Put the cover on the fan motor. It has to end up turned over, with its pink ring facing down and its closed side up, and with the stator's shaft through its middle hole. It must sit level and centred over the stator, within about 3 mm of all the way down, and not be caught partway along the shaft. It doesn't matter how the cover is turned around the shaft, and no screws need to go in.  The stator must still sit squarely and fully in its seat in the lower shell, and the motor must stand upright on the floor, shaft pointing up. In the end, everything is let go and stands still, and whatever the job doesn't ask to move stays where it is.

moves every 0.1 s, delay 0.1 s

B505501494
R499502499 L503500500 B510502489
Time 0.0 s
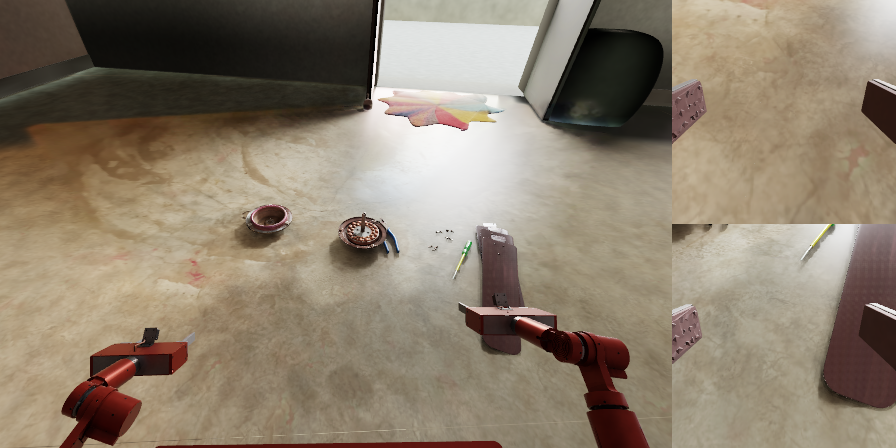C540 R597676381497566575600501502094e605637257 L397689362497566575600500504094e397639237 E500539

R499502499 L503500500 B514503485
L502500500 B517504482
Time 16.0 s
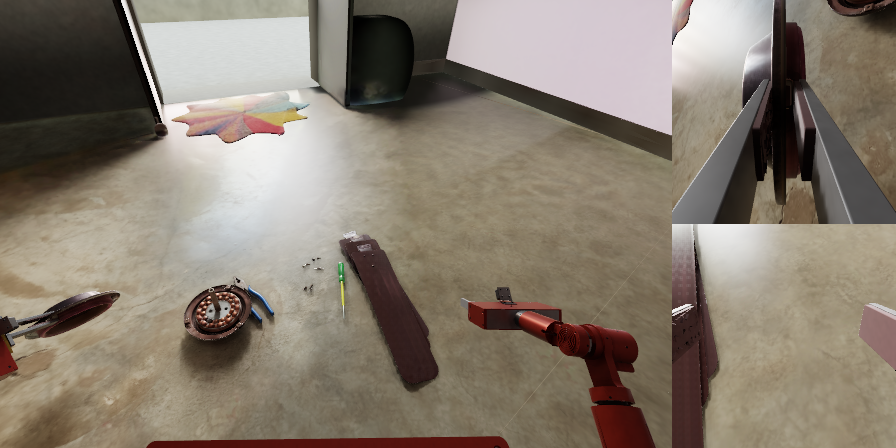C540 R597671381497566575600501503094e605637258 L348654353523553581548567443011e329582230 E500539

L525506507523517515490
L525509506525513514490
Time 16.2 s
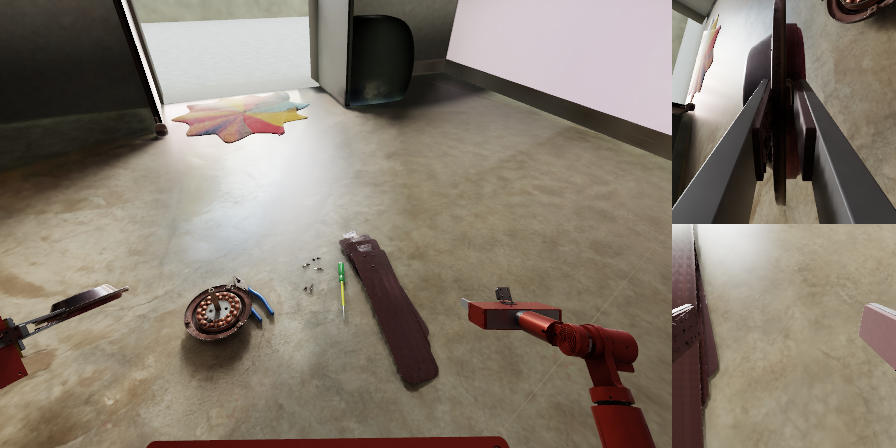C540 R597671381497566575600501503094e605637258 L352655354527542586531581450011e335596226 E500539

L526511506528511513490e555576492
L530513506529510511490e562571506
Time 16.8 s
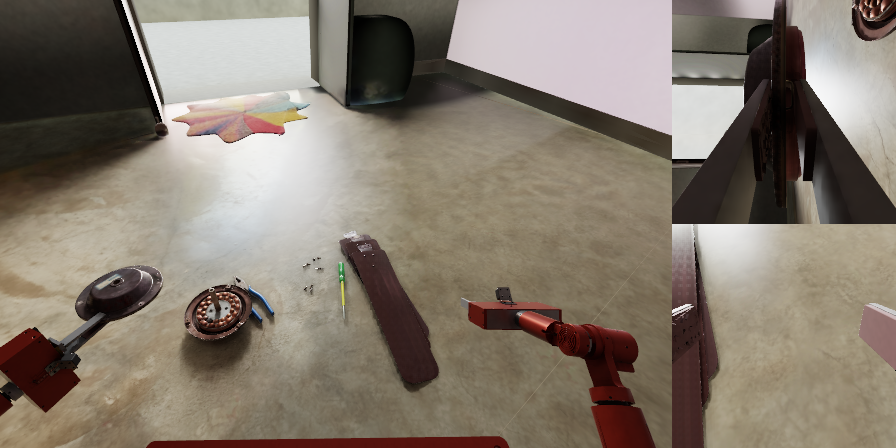C540 R597671381497566575600501502094e605637258 L373662360540503592499600497012e365628233 E500539

L555499513503505499490
L554499512502504499490
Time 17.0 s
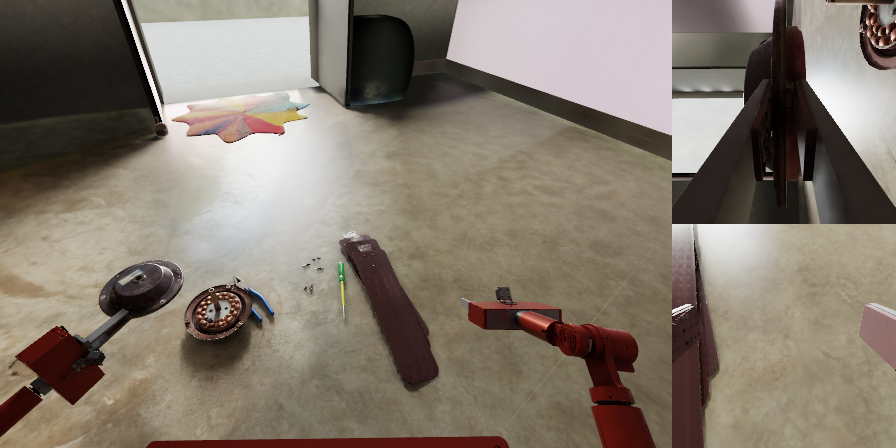C540 R597671381497566575600501502094e605637258 L383663363543501590499600499012e369631236 E500539

L554499512502505499490
L554499512502505499490
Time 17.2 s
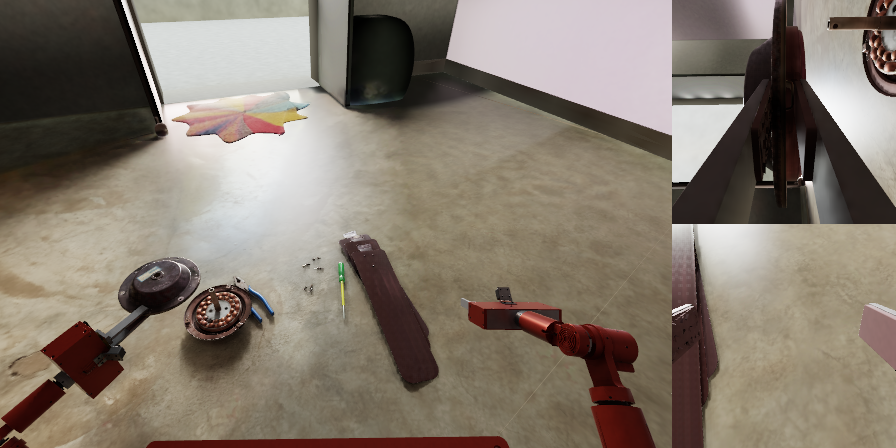C540 R597671381497566575600501502094e605637258 L394663366545501589499600500012e373633237 E500539

L554499512502505499490
L546505509501504498490
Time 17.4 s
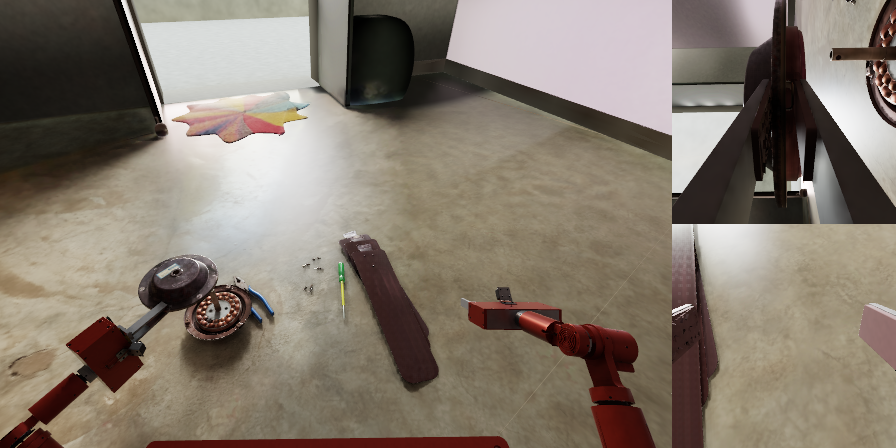C540 R597671381497566575600501502094e605637258 L404663368548500588498600501012e377634240 E500539

L537511507501503498490
L522515504
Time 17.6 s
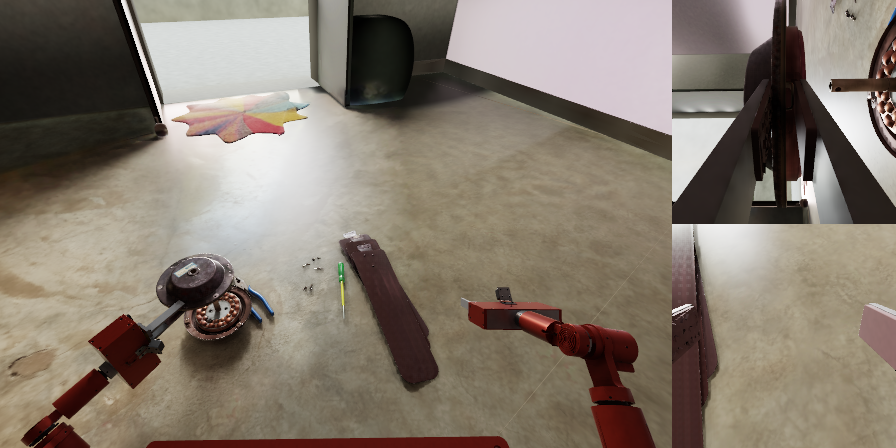C540 R597671381497566575600501502094e605637258 L410667370549500587499600500012e381635243 E500539

L512514502
L506515501
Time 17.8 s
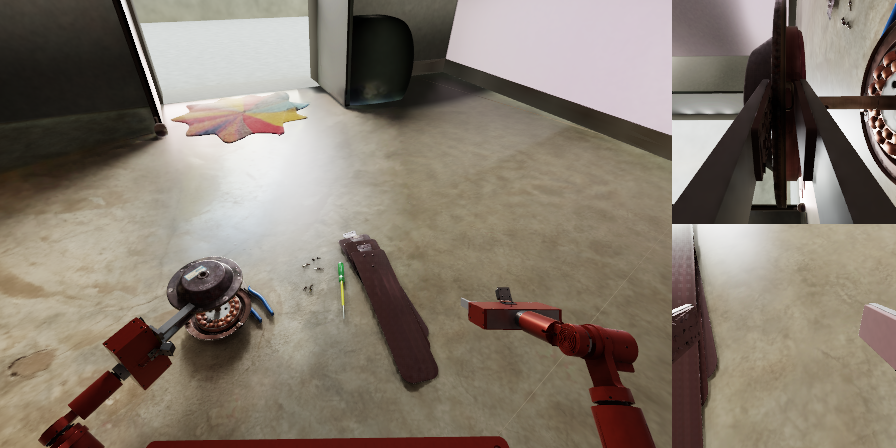C540 R597671381497566575600501502094e605637258 L412671370550500587499600501012e383636246 E500539

L505515501
L505509500
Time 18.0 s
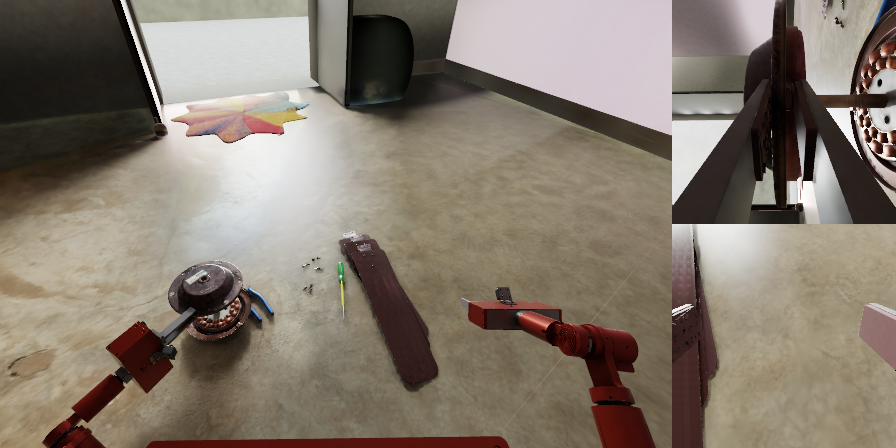C540 R597671381497566575600501502094e605637258 L412675370550500587499600500012e384636248 E500539

L504504500
L504500501
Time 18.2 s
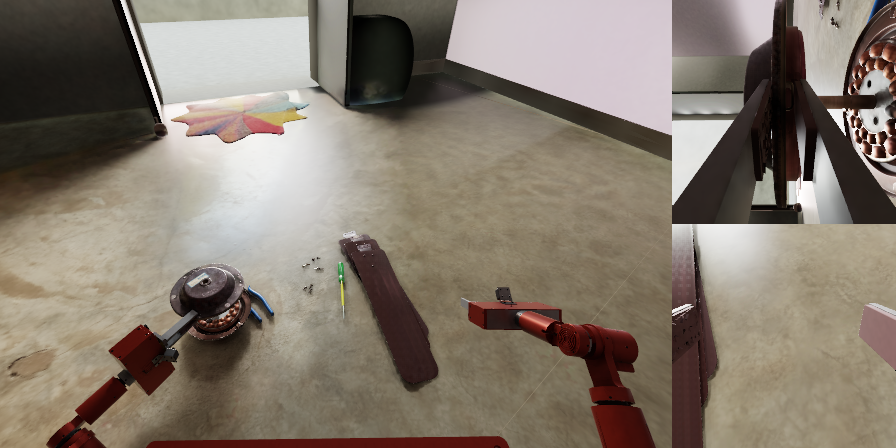C540 R597671381497566575600501502094e605637258 L412676370550500587499600501012e385635250 E500539

L504498501
L504496500
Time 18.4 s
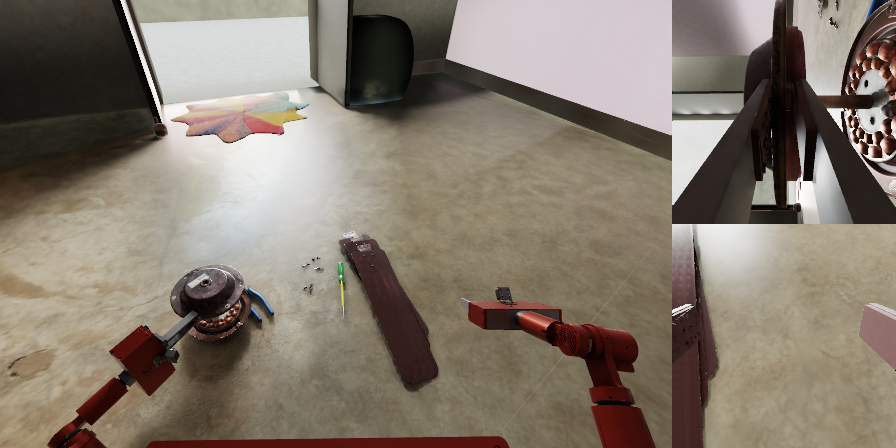C540 R597671381497566575600501502094e605637258 L412676371550500587499600501012e385635251 E500539

L504497500
L504498500
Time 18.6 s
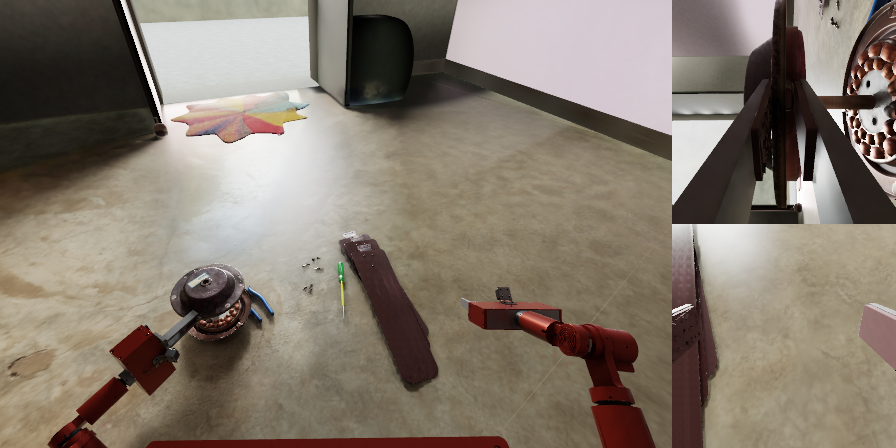C540 R597671381497566575600501502094e605637258 L413676371550499587500600501012e385635251 E500539

L502499500
hold
